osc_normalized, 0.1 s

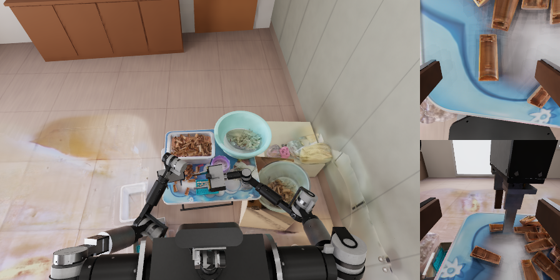R 483 57 122, -9 99 -11, 100 9 0, 74. L 497 184 46, -6 -2 -100, 23 -97 0, 74. Camera -91 12 1357, 57 -3 -82, -4 -100 1

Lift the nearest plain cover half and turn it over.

[0.000, 0.000, 0.000, 0.000, 0.000, 0.000, -1.00, 0.000, 0.000, 0.000, 0.002, -0.001, -0.004, -1.00]
